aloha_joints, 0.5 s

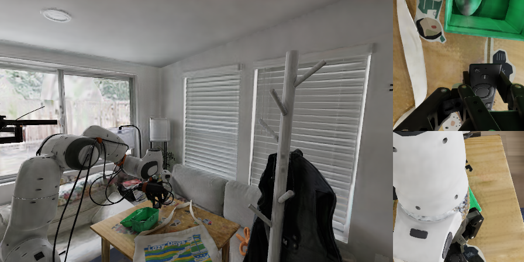R joints 9 9 9 -117 2 134 -14, 584 195 46, 12 9 -99, -52 86 2, 37. Camera -41 -732 622, 70 70 -12, 71 -71 3
[0.165, 0.162, 0.148, -2.037, 0.040, 2.342, -0.248, 0.42]

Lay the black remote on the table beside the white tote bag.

[0.180, 0.211, 0.142, -2.066, -0.004, 2.433, -0.198, 0.00]
